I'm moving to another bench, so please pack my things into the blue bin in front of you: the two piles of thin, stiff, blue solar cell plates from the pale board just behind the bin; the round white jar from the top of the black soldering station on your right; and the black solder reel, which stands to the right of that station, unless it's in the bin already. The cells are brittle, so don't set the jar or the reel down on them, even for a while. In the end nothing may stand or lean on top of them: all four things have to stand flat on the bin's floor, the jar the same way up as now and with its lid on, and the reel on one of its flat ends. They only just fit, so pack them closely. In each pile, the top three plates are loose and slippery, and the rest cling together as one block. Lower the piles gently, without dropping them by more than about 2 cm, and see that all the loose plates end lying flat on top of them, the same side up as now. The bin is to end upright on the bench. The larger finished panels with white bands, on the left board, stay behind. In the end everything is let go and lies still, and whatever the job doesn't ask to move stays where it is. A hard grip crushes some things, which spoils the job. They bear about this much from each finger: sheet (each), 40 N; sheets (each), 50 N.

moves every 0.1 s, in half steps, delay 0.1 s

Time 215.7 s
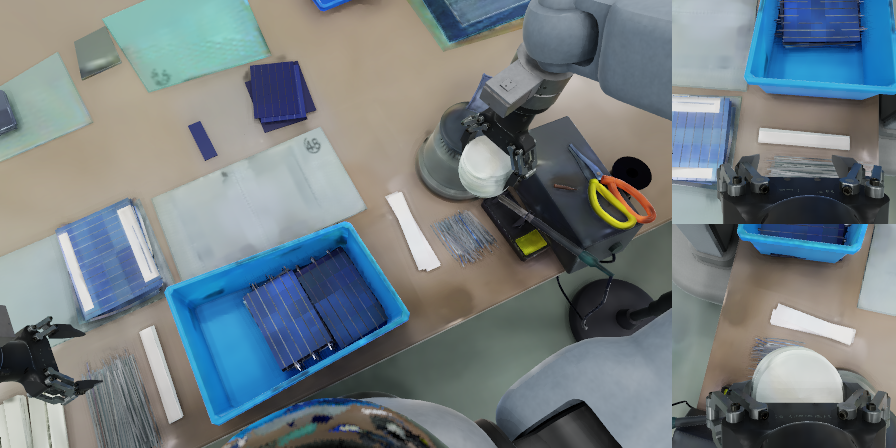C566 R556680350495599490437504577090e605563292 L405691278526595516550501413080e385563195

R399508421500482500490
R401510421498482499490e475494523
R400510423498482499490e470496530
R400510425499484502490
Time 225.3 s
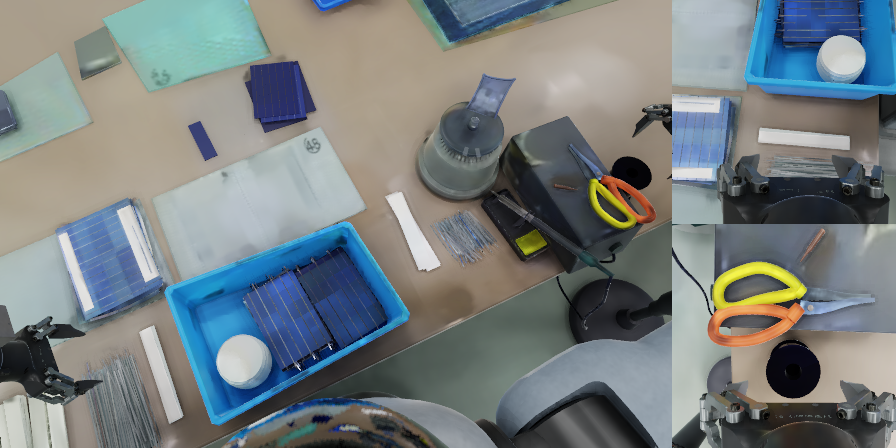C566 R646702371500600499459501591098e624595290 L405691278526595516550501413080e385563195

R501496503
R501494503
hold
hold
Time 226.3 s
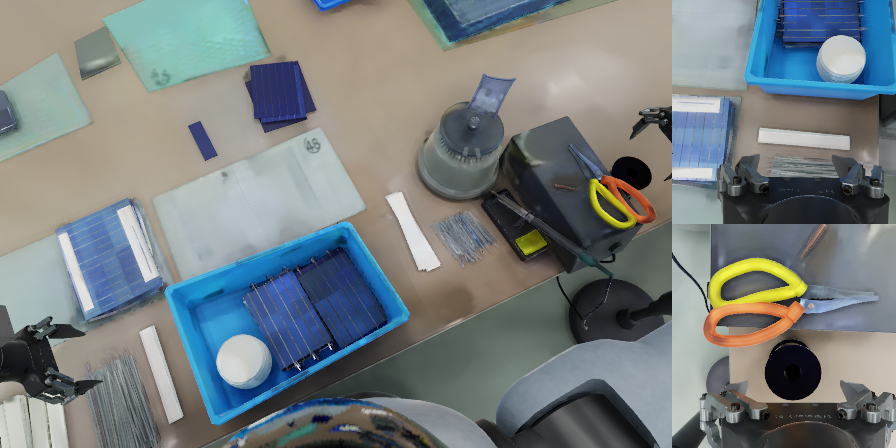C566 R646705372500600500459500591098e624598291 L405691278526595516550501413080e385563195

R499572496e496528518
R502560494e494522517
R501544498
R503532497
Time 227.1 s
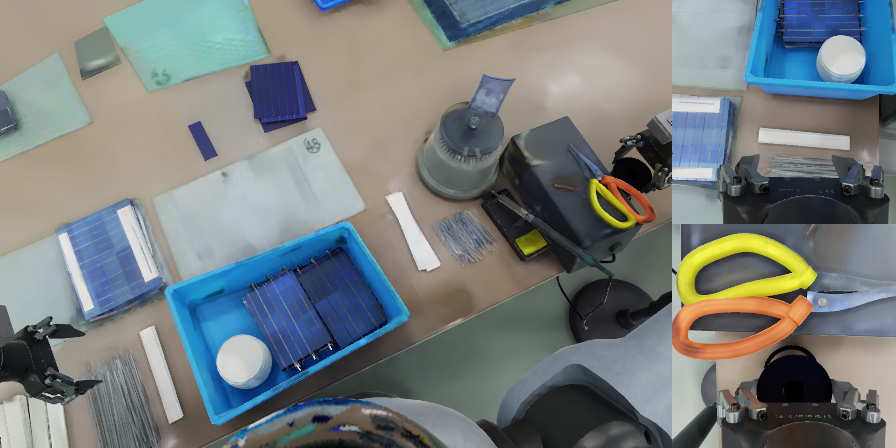C566 R646721371500600499459501591077e622603297 L405691278526595516550501413080e385563195

R500500500500500500485
R500500500500500500485
R499484502
R499470502
R497436509
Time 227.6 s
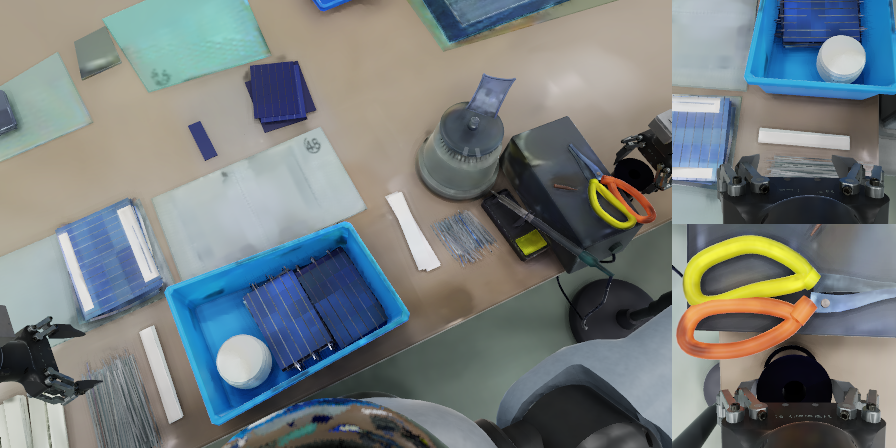C566 R647720370501600498459502591077e623603295 L405691278526595516550501413080e385563195

R494410511
R489386519e525508454
R486372520e516490468
R468388524
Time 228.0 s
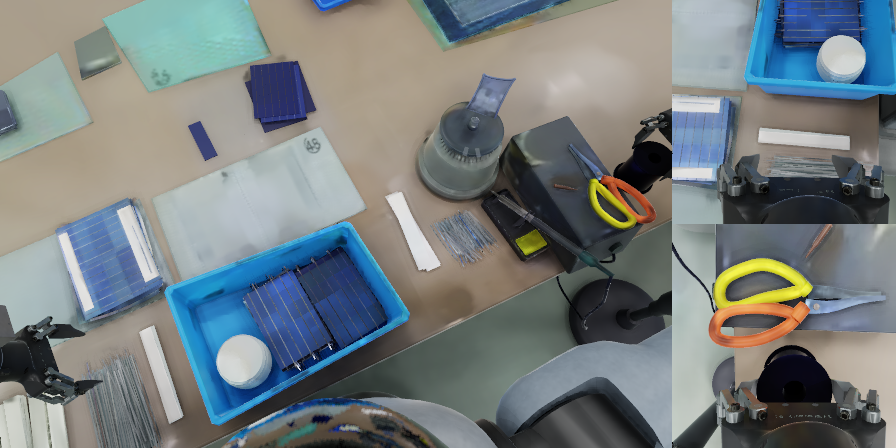C566 R646698371500600498459502591077e626601288 L405691278526595516550501413080e385563195

R456404522503502499490
R426432516e477428511
R407448515498502499490e465418519
R388464508495500496490
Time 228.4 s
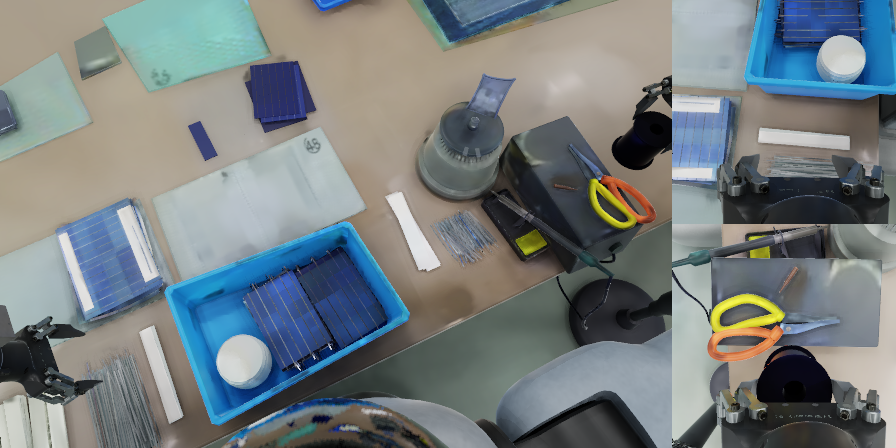C566 R635684374500600498461501592077e624593288 L405691278526595516550501413080e385563195

R376480502495500496490
R366486487496492499490
R370486478498488499490e461434507
R372490466498484499490e462430499
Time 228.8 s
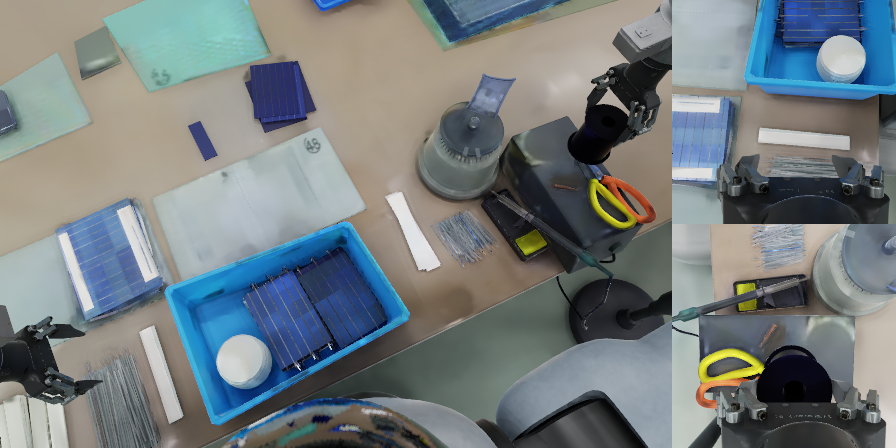C566 R610680373502600496461505592077e619582290 L405691278526595516550501413080e385563195

R383492453499480497490
R383502447499480502490
R381498448500478500490e474458497
R380496450500478500490e467454503
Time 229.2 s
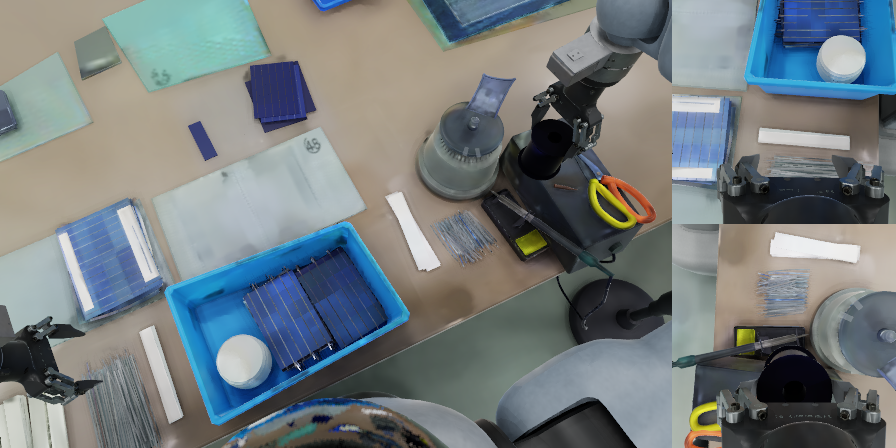C566 R586680364503600495450505586077e614573290 L405691278526595516550501413080e385563195

R381498448500480500490
R384502445500480500490
R381500446500480500490
R381502446499480502490
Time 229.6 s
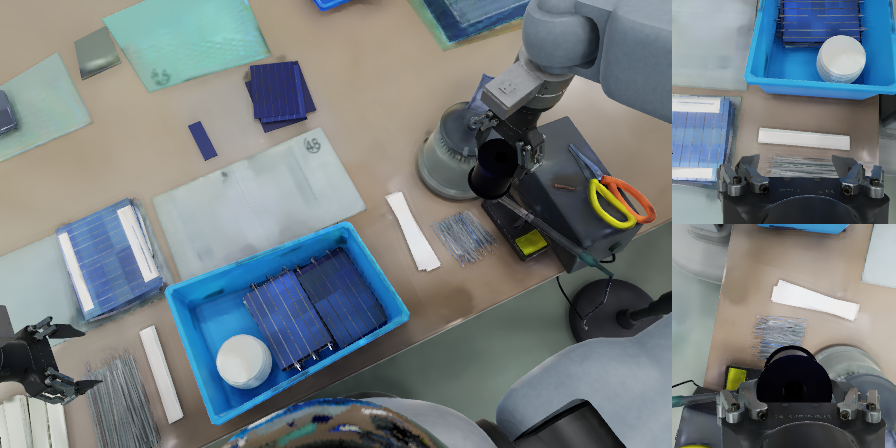C566 R562680354503600496439505579077e607565292 L405691278526595516550501413080e385563195

R384502445499480502490
R385502443500480500490
R384502445502480501490
R384504445502480501490e446490538
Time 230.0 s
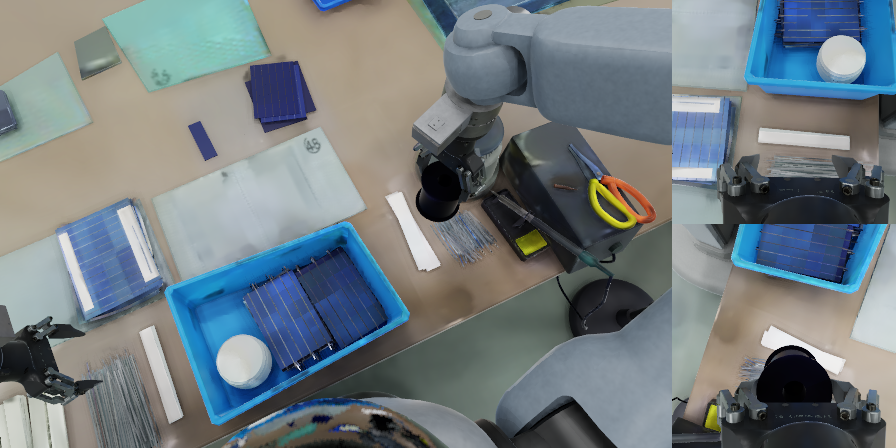C566 R538680343503600497429504570077e597561297 L405691278526595516550501413080e385563195

R386504444500482500490e440494542
R385504443499482502490
R385504447501480503490
R385504447502480501490
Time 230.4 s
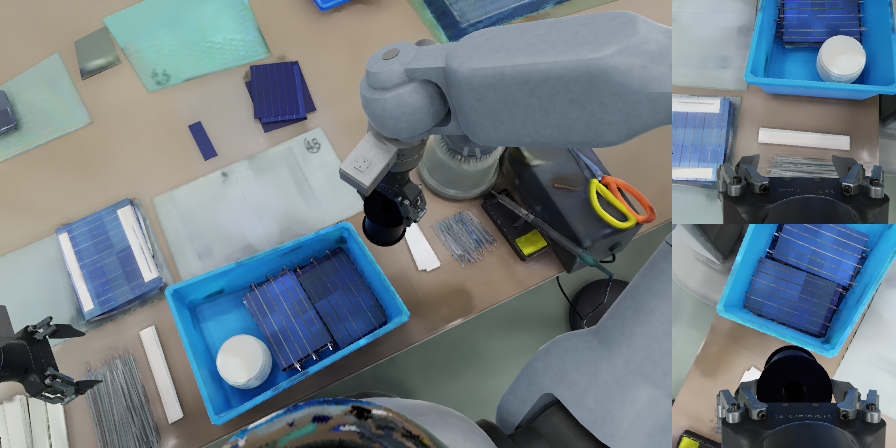C566 R514681332502600498421503561077e583558305 L405691278526595516550501413080e385563195

R386504446500482500490
R385502447499482502490
R384502451501482503490e406506530
R382502451503482503490e403512526
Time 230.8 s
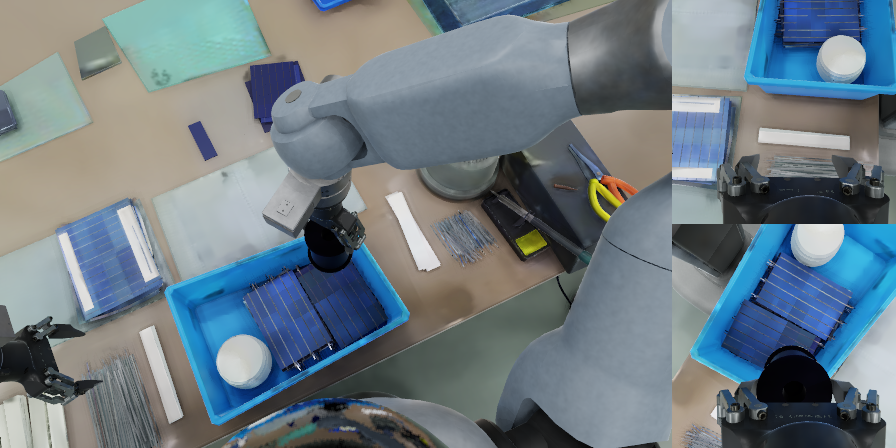C566 R491682321502600498413503550077e563556311 L405691278526595516550501413080e385563195

R381502448501482503490
R380502450501482503490
R379500452501484503490
R385500454501486503490e408534513
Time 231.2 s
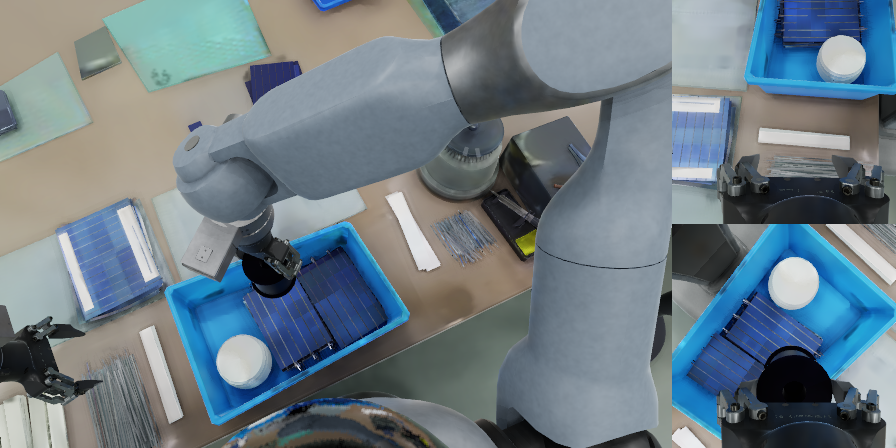C566 R467683310502600499408502538077e542558314 L405691278526595516550501413080e385563195

R389500455501486503490e414542513
R414514462499488504490
R435524474499492502490
R464532489
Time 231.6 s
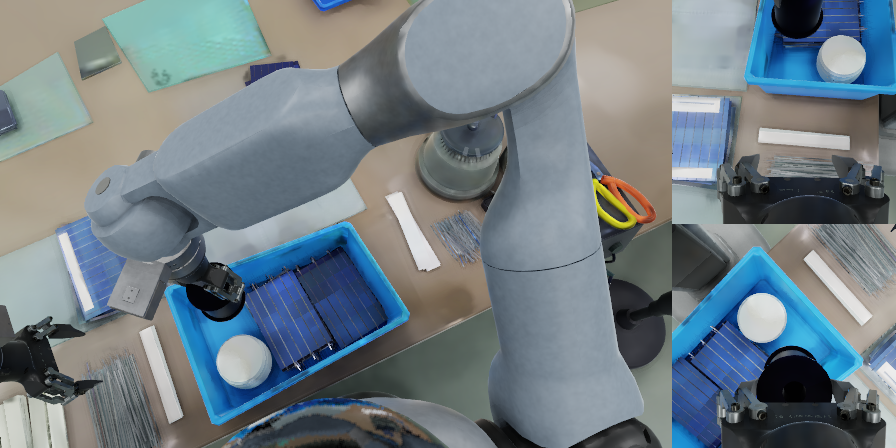C566 R448685301501600500404501529077e525565316 L405691278526595516550501413080e385563195

R479532494e485544524
R493518502e502534524
R498504495
R496494499
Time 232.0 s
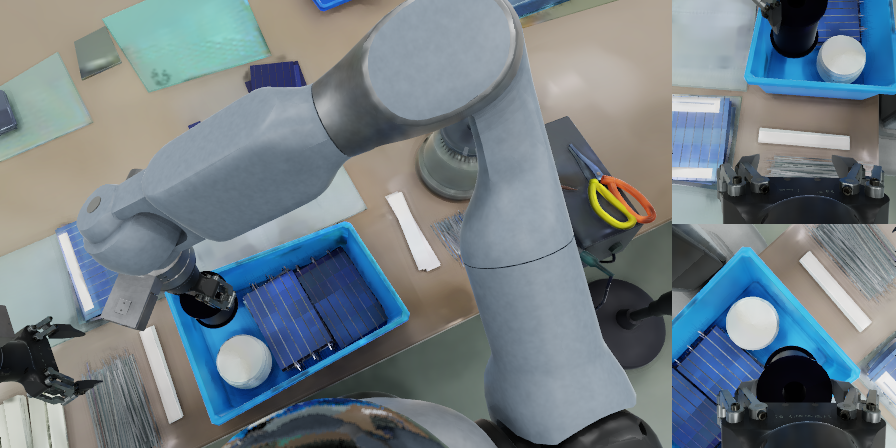C566 R445691300501600500404501528077e521571319 L405691278526595516550501413080e385563195

R496496501
R497496501
R497496501
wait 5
R500512500
R498524499
R501550498
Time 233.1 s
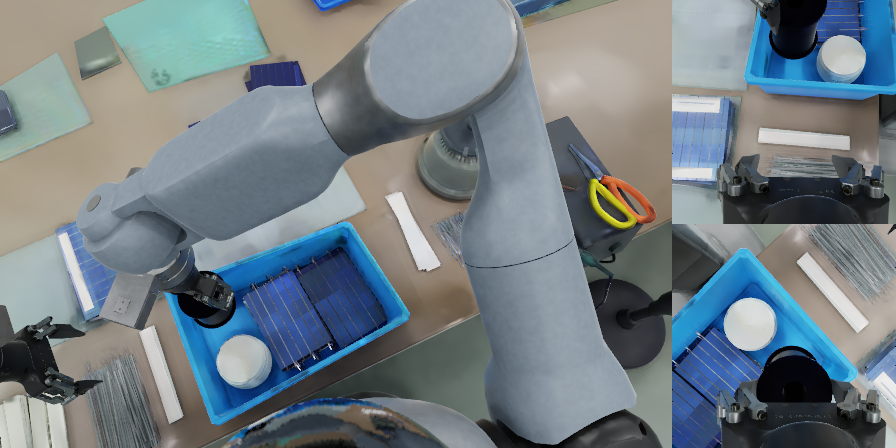C566 R444691300500600500404500529077e520572319 L405691278526595516550501413080e385563195

R501570498e486558527
R505586498e484576532
R503592492
R501580496
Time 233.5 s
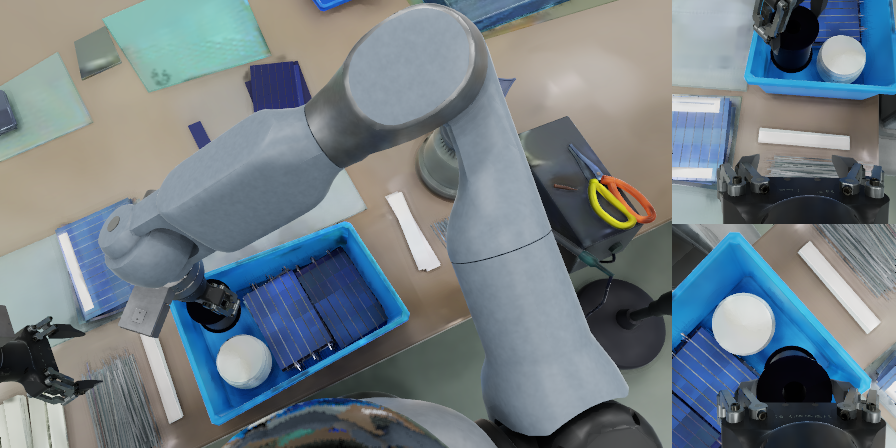C566 R444705300500600500404500529077e518582324 L405691278526595516550501413080e385563195

R501568496
R501546498e498550516
R503532499e505546517
R500522494
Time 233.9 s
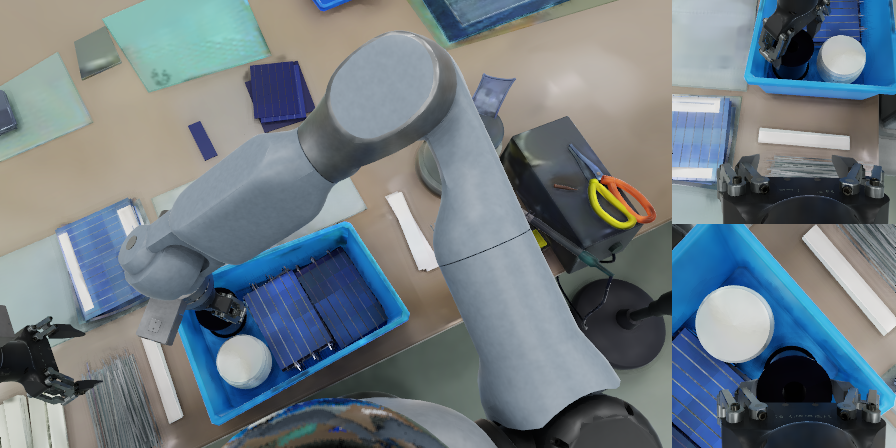C566 R444717300501600500404501528077e515592326 L405691278526595516550501413080e385563195

R499520497
R499512497500498500514
R501506498500498500513e502512505
R501502496500498500510e505510504
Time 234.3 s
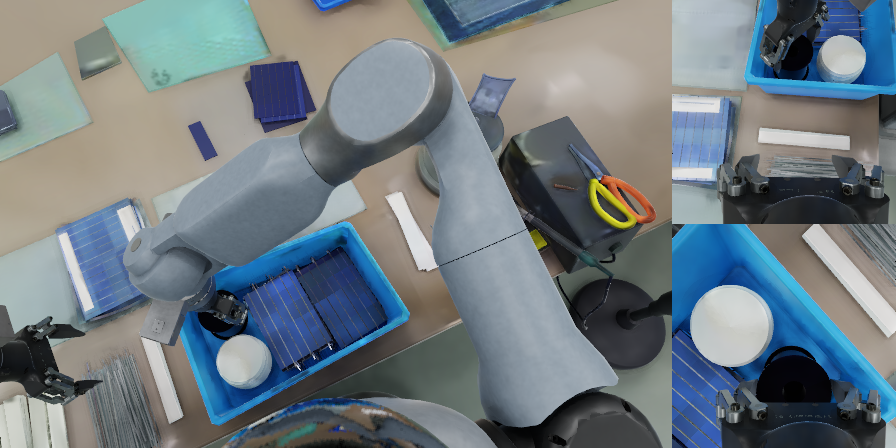C566 R444720300500600500404500528082e515595327 L405691278526595516550501413080e385563195

R504506495
R504506495
R504506495
R503504497
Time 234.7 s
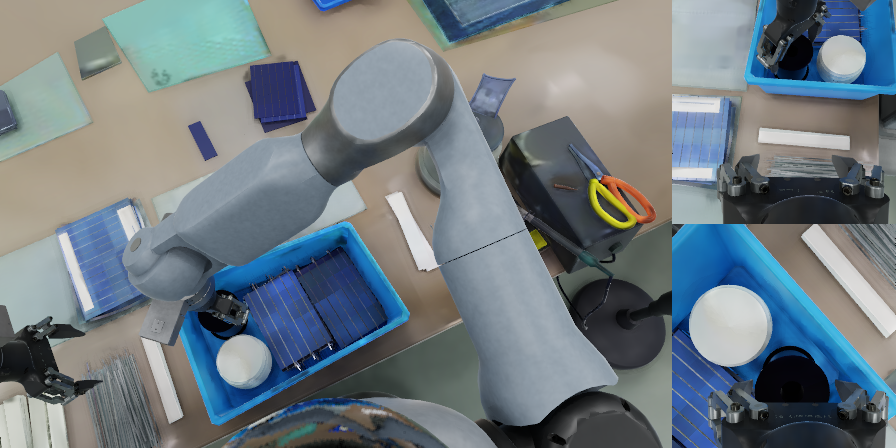C566 R444720300500600500404500528088e516596328 L405691278526595516550501413080e385563195

R503502497
hold
hold
hold
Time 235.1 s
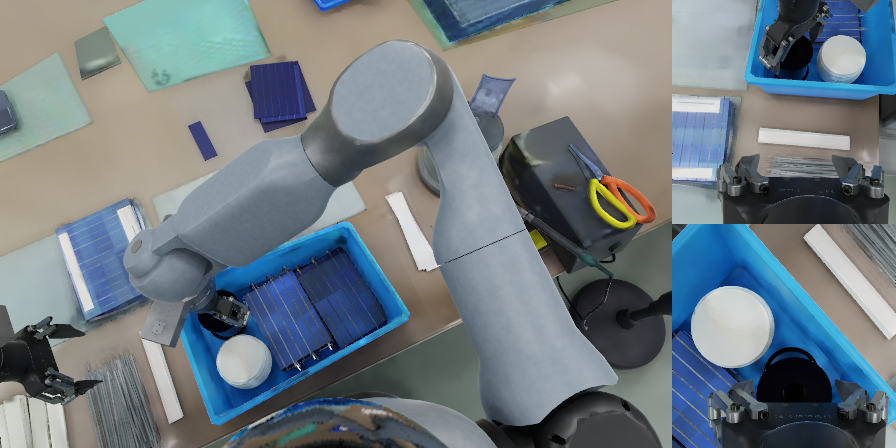C566 R444720300500600500404501528088e516596328 L405691278526595516550501413080e385563195

hold
R500484500
R500468500
R497434503
R499412504
R495396502e534450495
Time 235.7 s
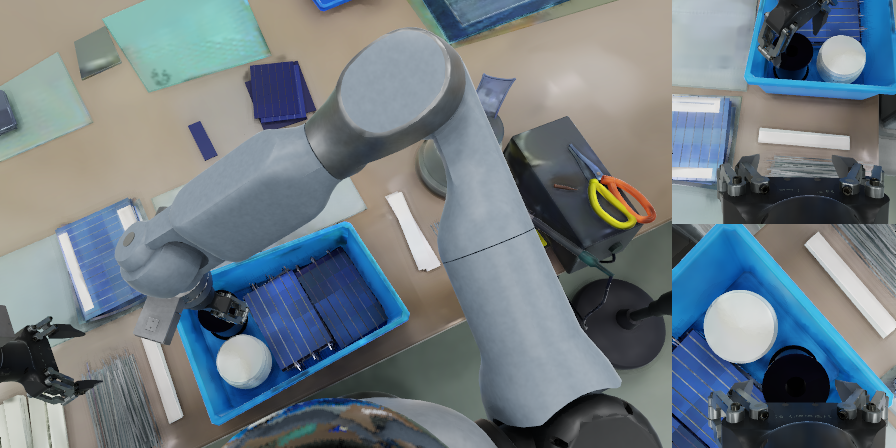C566 R445711300501600499404501528088e518591327 L405691278526595516550501413080e385563195

R497392501e534450493
R495418502
R495446502
R500476500
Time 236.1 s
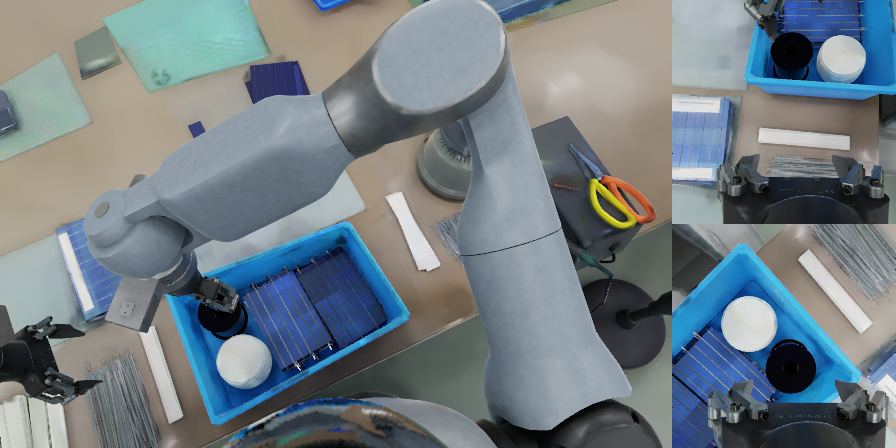C566 R444693300501600500404501528088e523582326 L405691278526595516550501413080e385563195

R497490501
hold
hold
hold
